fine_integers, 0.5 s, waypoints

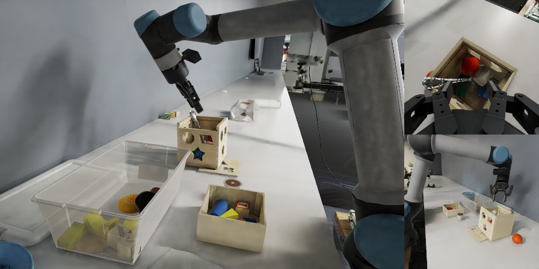R 533 -203 200, -42 -40 -82, -60 80 -8, 51. Camera 302 620 361, 23 -93 -29, -96 -26 7
53293,-20268,19991,7748,-24463,3568,5148

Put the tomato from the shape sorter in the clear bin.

47933,-25317,9977,7970,-24680,3679,5157
